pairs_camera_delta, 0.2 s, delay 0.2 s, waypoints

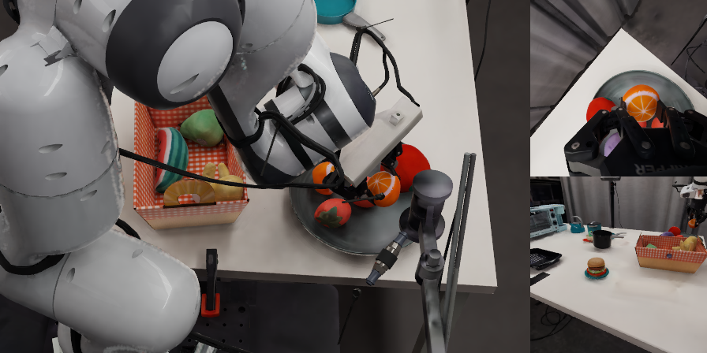R 179 16 1195, 48 56 67, -70 70 -9, 46. Camera 1107, 0 -58 -81

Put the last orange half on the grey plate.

position x=+10 y=+32 z=+46 rotation rx=+0.0 ry=+0.1 rz=+0.1 grip=-40
